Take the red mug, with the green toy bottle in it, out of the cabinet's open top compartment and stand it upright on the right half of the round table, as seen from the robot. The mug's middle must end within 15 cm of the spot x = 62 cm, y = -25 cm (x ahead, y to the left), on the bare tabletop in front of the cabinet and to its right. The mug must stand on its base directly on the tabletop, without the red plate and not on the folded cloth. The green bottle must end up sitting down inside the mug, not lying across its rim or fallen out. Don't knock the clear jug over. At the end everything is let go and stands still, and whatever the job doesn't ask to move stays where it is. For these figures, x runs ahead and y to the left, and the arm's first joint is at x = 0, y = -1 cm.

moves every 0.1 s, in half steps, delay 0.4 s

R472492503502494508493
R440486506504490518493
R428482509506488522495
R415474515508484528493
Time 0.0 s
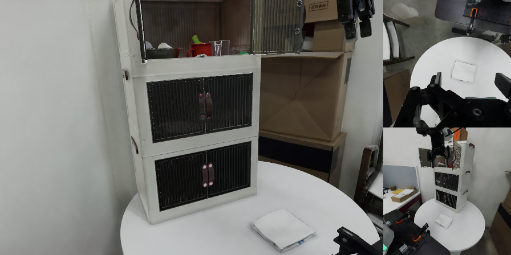C517 R596499397522598496423515437087e619417288

R409468520510482531492
R405466521511482533494
R404466526512482535492
R403466529513482537492
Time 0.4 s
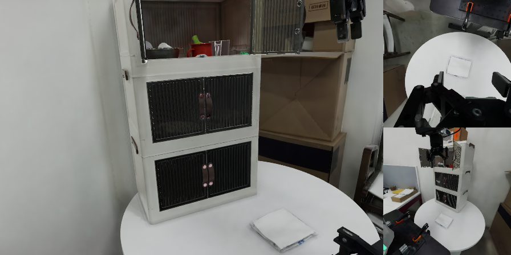C517 R588498398515599498425510435079e620417288

R408468530512484535494
R409470535513484537491
R407470540515486536491
R411472543515486536494
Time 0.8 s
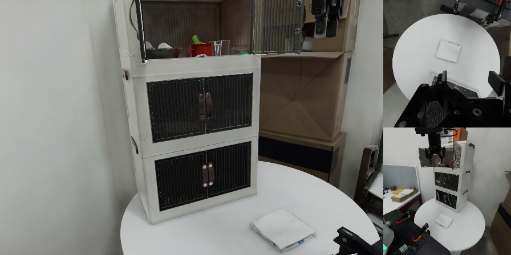C517 R573494401499600504430502429065e622417289

R411476550514488534492
R411476554516488534492
R413478558515488533491
R416478561520490532491
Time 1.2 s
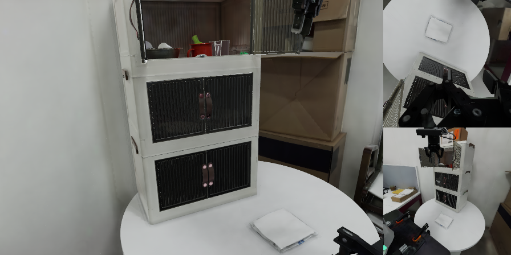C517 R560490405482598510434495425056e623417290

R417478567520492532491
R418478569522494531491
R421480574522496529490
R423480578524496528490
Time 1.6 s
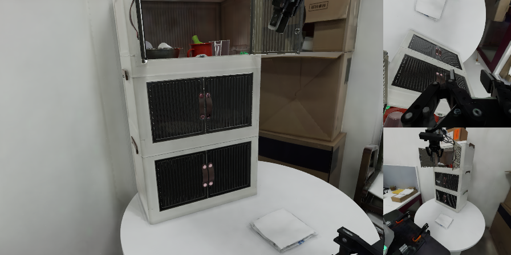C517 R548488411466593516439491421047e623416294

R424480582526498527493
R428480589529500524493
R433482593530502522493
R436484595531502521493
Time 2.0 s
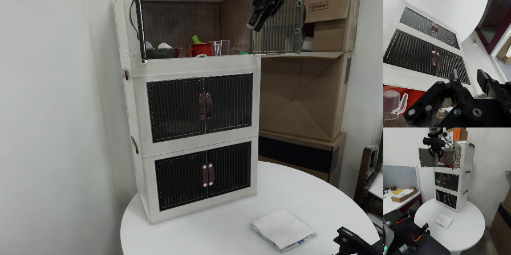C517 R536485420452584525441490420029e621415300

R439486599534504517500
R443486603536506513500
R445488602537506510500
R449488604539508506500
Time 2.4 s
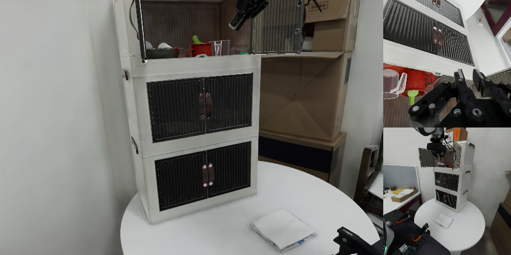C517 R526483431442573536441493419022e617415307

R452488609541510505500
R458490603539510502500
R462490603538510498500
R467490600538510493500
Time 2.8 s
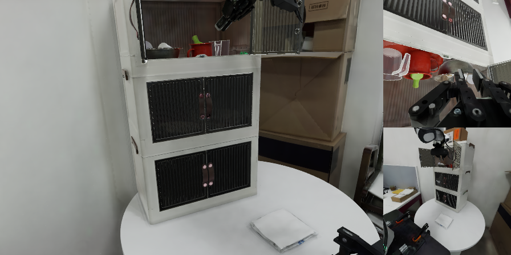C517 R518482443438562549439501421022e609415315

R470488593535510492500
R476488580531508493500
R481490568528506492500
R487490559524506493500
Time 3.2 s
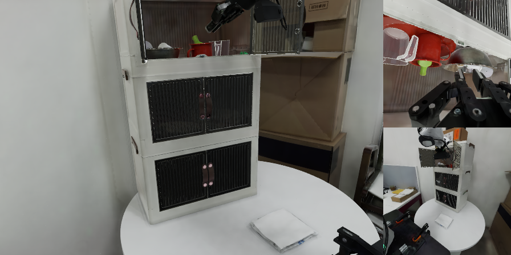C517 R513482455439551561435513425022e599416323

R490488553521506492500
R493488546519506493500
R495490541517506494500
R495490538515506493500
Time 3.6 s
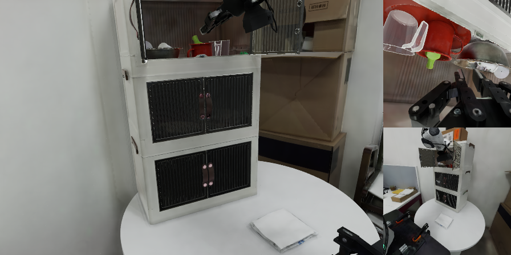C517 R510481463442544568434523429022e590419328

R496490535515506493500
R494490532515506493500
R494492525510506494500
R497492518509504495500
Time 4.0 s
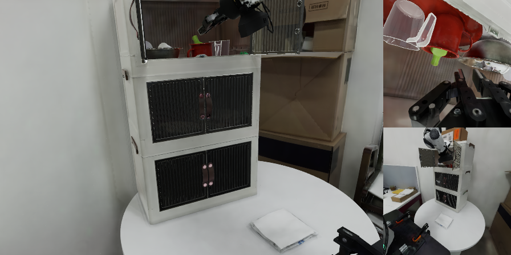C517 R509481468443540572433528431022e586421331

R498492513506504494500
R502492511504504495500
R501492509504502495500
R502494508504502495500
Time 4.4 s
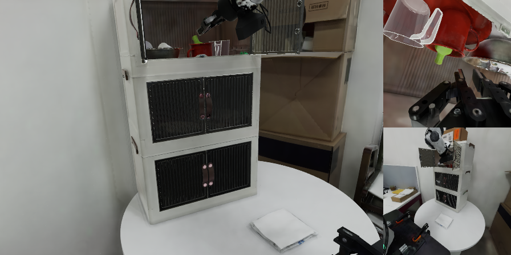C517 R508481471444538574432531433022e584422332

R501494506
R500498504
hold
hold
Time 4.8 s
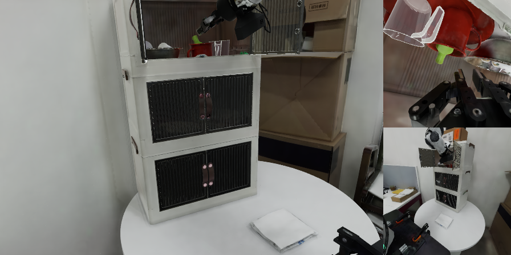C517 R508480472445537575432533434022e583423332

hold
hold
hold
hold
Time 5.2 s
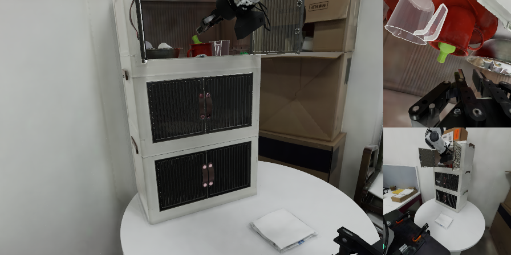C517 R508480472446537576432534435022e583423333

R487510513498510501500
R473520528498518501500
R461530540500524500500
R455538549501524497500
R465530543502518496500
R475528543502510496500
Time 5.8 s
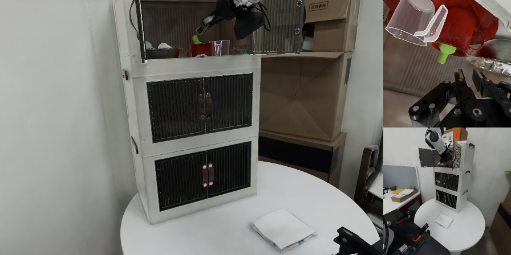C517 R508480473449537577430533437022e580425334

R487524543503506498500
R497516537
R501514537
R501514532
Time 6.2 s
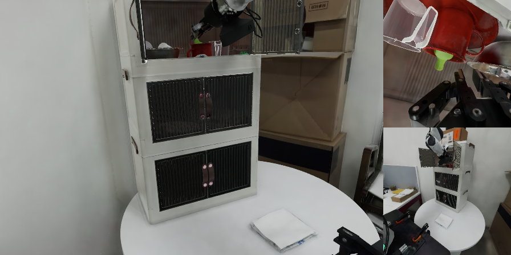C517 R501486477456538581425534443022e571430336

R499514529
R499514529499502506500
R498512527499502506500
R497512525497500507500
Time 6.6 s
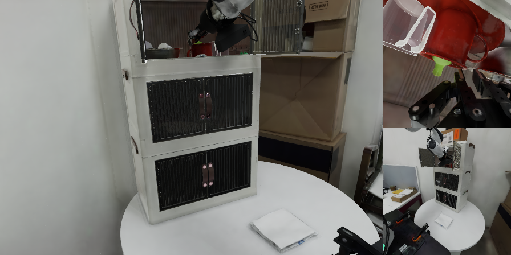C517 R500489480458538582425536445022e566434338

R497512525497500507500
R497510523499500506500e494512513
R500506519e494510509
R499506514
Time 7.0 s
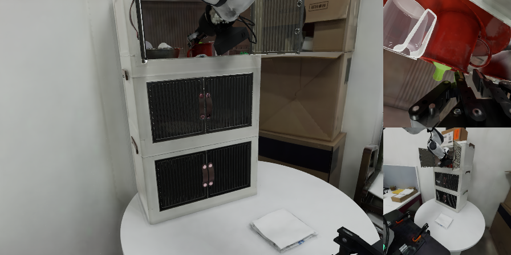C517 R500490483458538583425537445022e564436340

R500506512
R499504510
R501504509
R500504507
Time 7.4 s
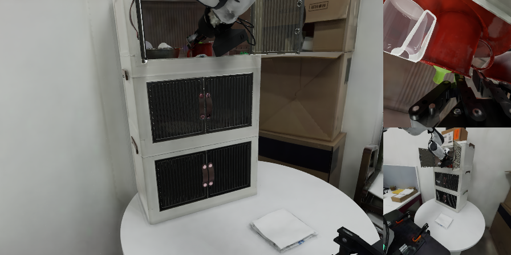C517 R500491484459537583424536446022e564437341

R499504506
hold
hold
hold
